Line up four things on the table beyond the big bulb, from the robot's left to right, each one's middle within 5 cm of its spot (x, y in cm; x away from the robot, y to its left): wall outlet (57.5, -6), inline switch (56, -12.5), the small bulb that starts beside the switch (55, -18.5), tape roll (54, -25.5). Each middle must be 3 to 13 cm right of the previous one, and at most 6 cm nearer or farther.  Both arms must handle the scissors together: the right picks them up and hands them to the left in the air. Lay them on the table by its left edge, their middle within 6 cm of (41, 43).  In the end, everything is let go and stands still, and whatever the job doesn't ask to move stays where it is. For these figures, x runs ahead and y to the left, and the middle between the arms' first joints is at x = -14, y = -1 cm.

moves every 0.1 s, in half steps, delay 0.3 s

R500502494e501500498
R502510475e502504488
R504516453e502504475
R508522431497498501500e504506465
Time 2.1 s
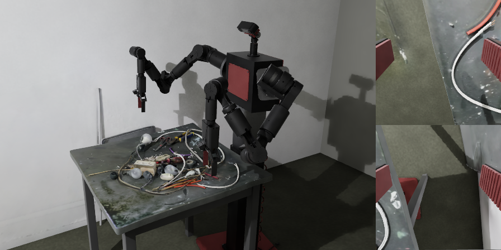C520 R427677806497600498468501595088e463646846 L521679604500600503469497595087e567652589

R511526408497496501500e505508455
R516528389497494503500e506504443
R525528371496492505500e508502437
R533528359495490507500e508498431
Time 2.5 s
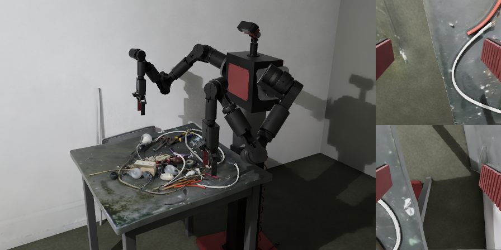C520 R428680792496600497467502594087e463646839 L521679604500600503469497595087e567652589

R542524352497488509500e509494427
R550520346496486511500e510490423
R560514343495484515500e513486422
R567510348494484517500e514482424
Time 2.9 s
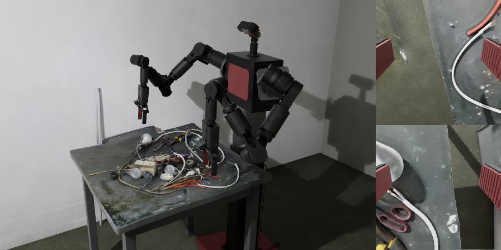C520 R433685764490599493463503593087e465646826 L521679604500600503469497595087e567652589

R574504352491482518500e513478426
R577502366491482518500e513476433
R578500377491482518500e515476435
R576498389491482520500e514474441
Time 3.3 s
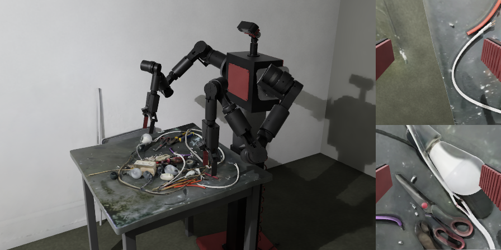C520 R445687732479597486454503589087e467643811 L521679604500600503469497595087e567652589

R573496403491482518500e514476448
R564496421492484516500e514478456
R553498440493486513500e512482466
R541500457497488509500e509486476
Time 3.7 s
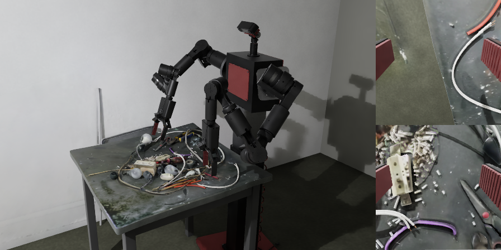C520 R460686709468592476443502582087e469638800 L521679604500600503469497595087e567652589

R523502476498494506500e505492485
R510502491e502496494
R505504498
R503504499
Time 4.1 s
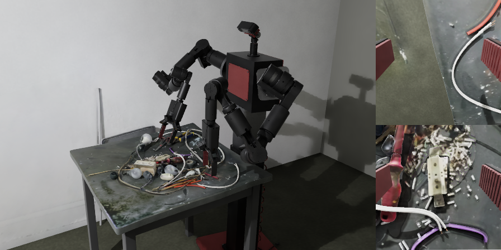C520 R469685699464588470437501578087e471635794 L521679604500600503469497595087e567652589

R502504501
hold
R502504501
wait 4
R497512501500500500464
R496522501500500500464
R492528504500500500472
R492528504500500500491
